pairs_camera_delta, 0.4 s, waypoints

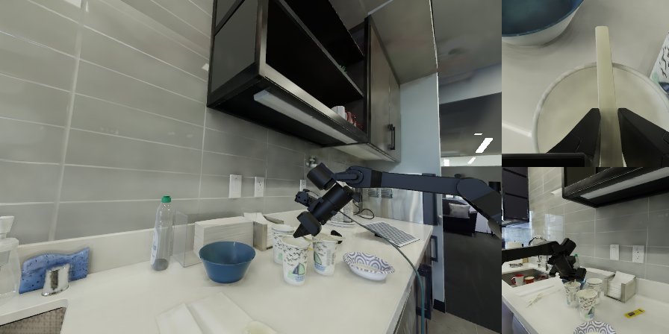R 143 207 531, -62 73 26, 48 10 87, 7. Camera 294, 6 -100 8

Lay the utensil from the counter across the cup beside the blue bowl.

position x=-1 y=+9 z=-1 rotation rx=+0.0 ry=+0.3 rz=+0.2 grip=-7
